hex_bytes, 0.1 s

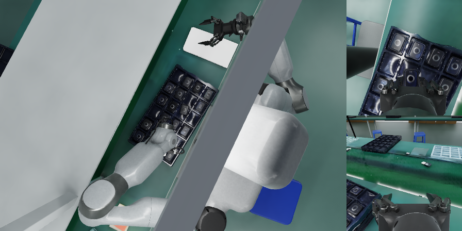R 122 1278 470, -82 58 4, 7 3 100, 89. L -38 1362 3, 1 100 1, -99 0 17, 39. Camera 1480, 0 100 7, 100 0 0

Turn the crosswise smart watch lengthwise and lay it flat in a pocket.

8008008008008008000007E27DF80881E7E79F4AF7
